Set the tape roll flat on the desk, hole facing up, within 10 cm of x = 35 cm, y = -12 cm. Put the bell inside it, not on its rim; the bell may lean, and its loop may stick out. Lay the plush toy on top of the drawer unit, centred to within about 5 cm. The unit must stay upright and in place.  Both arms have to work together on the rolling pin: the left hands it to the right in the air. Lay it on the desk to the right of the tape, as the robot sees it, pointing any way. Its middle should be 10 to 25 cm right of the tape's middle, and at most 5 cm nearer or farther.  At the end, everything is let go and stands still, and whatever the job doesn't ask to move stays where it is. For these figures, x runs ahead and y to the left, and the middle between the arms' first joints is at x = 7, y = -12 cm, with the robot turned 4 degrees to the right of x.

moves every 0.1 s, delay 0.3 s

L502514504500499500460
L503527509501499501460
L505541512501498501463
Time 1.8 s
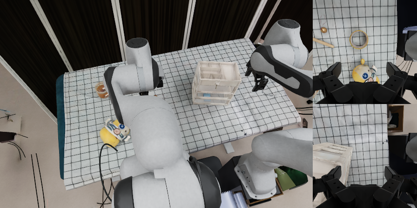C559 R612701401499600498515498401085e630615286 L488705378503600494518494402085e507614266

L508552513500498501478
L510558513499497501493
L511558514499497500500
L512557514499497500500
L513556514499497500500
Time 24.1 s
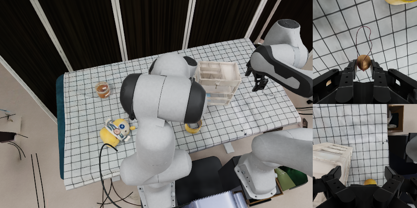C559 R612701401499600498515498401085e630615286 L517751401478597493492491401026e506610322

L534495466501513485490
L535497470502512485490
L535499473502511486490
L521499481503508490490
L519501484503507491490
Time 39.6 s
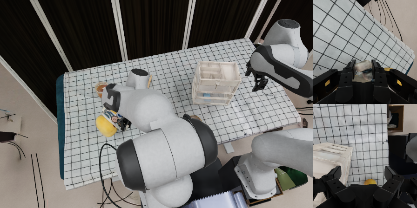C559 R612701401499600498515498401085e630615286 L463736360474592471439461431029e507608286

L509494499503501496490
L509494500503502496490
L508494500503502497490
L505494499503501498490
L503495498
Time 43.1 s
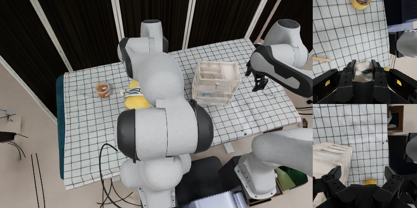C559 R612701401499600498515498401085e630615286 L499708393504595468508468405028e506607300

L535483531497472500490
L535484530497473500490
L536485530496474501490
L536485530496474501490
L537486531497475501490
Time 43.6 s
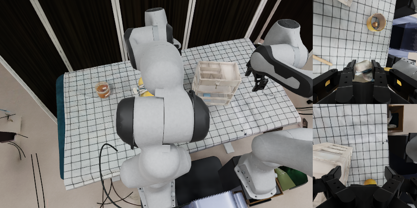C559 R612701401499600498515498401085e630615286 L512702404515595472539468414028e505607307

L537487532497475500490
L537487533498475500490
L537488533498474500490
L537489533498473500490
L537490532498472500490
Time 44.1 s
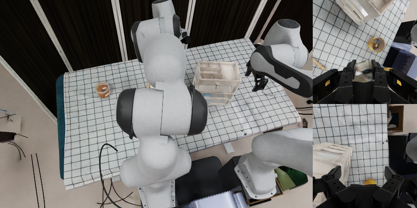C559 R612701401499600498515498401085e630615286 L526696414524594476564467430028e504608312

L537492531498471500490
L538493531498473500490
L539494531498476500490
L540496531498477500490
L542497531498477499490
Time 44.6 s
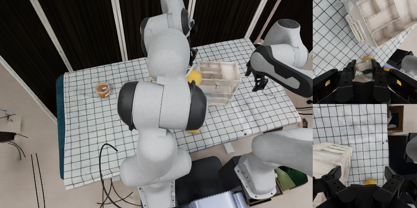C559 R612701401499600498515498401085e630615286 L540693426531594486584466458028e505609317

L543499531498477499490
L543500530498476499490
L543501529498476499490
L542502529499475500490
L538504528499475501490
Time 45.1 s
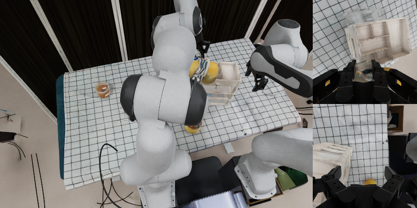C559 R612701401499600498515498401085e630615286 L554692434534594494592466481028e506610322

L535505527499474502490
L529511524499478502490
L523515521499484501490
L516515517499489501490
L509517514500493502490
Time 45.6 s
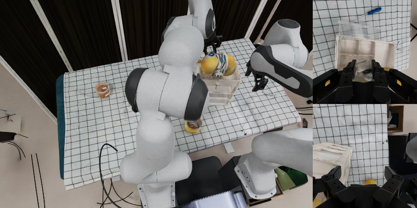C559 R612701401499600498515498401085e630615286 L569693442535593505593464511028e508612328

L505515512500496502490
L503513510500498502490
L502511508
L501510507
L501510507
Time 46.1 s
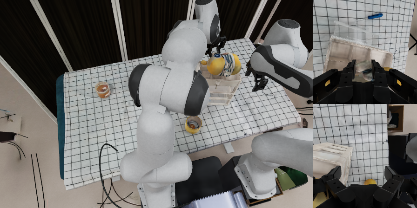C559 R612701401499600498515498401085e630615286 L575699446535593507591464521028e509614333

L501510506
L501510506
L501507505
L500505504
L499503504
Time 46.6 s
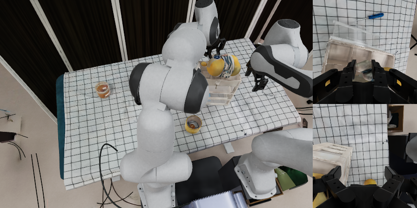C559 R612701401499600498515498401085e630615286 L576703447535593507591464522028e509615335

L499501504501498502490
L499501504501498502526
L499501503501498502526
L499501502500499502526
L500501502500500502517
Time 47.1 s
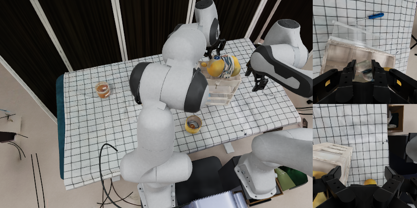C559 R612701401499600498515498401085e630615286 L576704447535593507591464522028e509616336

L500501501500500501505
hold
hold
hold
hold
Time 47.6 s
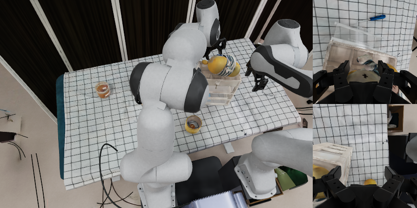C559 R612701401499600498515498401085e630615286 L576704448533594508591466523054e509616336

hold
hold
hold
hold
hold
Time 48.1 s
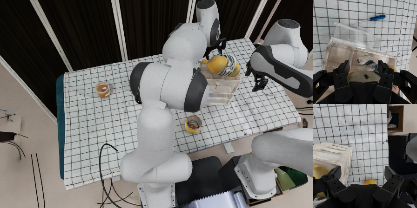C559 R612701401499600498515498401085e630615286 L576704448533594508591466523054e509616336

L494487501
L488474502
L481463502
L474455500
L466456495
L461459491500502501500
L456470485501504502500
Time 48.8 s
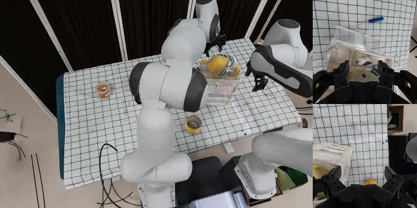C559 R612701401499600498515498401085e630615286 L574699450534594509591465523054e509616335

L454479480501506503500
L453490477501507503486
L452499473501507503486
L451507470501507502488
L452511468501506502500
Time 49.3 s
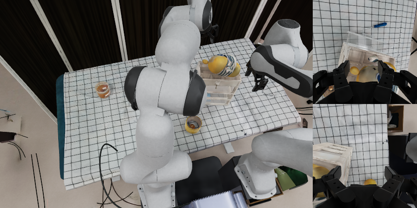C559 R612701401499600498515498401085e630615286 L560686451530595509593469521053e506613330

L453516467501506502500
L455518468502507503500
L458522470503507502500
L460525472504507502500
L461527473504506502500
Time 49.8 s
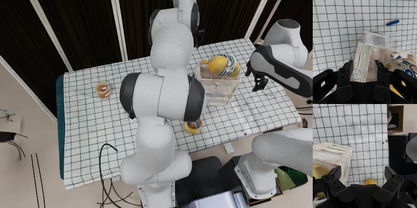C559 R612701401499600498515498401085e630615286 L543689446525596508595474515040e505611324

L461528473504506502500
L460528473504506502500
L460528474504506503500
L460528474504506503500
L460528474504506503500
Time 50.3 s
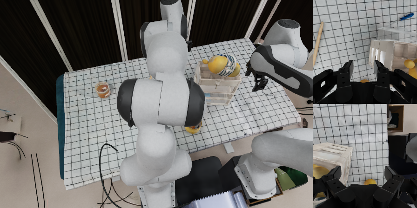C559 R612701401499600498515498401085e630615286 L529699440521597509597479507040e504609319

L460529474503506504500
L460529474503506504500
L461531475504506505500
L462531476504506505500
L463533476504506505500
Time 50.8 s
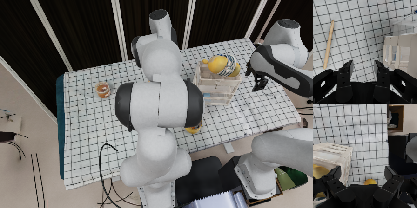C559 R612701401499600498515498401085e630615286 L516711436518598510598482500040e503609317

L463534476503506505500
L464536477503506505500
L465538479503507504500
L467540481503507504500
L467543482502507504500
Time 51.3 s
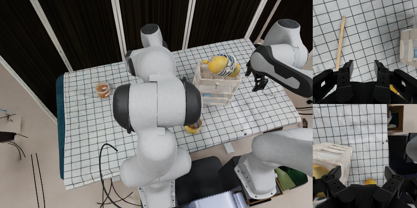C559 R612701401499600498515498401085e630615286 L503723431513598512599488494040e501609317

L468544483502506505500
L468544483502506505500
L470544484503506505500
L470544484503507505500
L473546486502506504500
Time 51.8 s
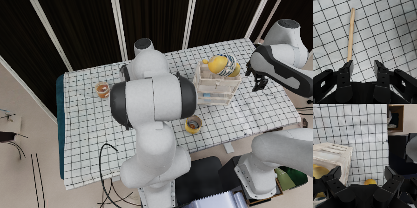C559 R612701401499600498515498401085e630615286 L492739427508599514599494486040e498611323

L476547487501505503500
L482546491501504502500
L486542494501503502500
L489536495
L491524495
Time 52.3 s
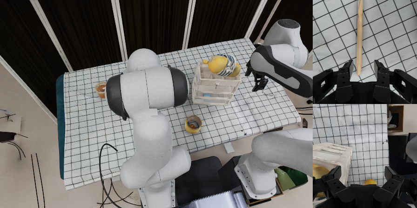C559 R612701401499600498515498401085e630615286 L485753425505599517598498481040e495614331

L492518497
L492514499
L492512501
L492512501
L492512500
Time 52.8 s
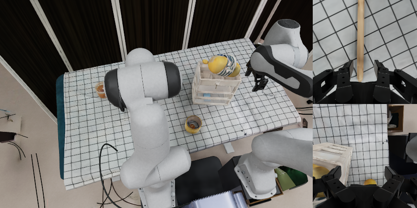C559 R612701401499600498515498401085e630615286 L484765424504599517598499480040e492619340

L492512500
L492512500
L492512500
L493509499
L493506499
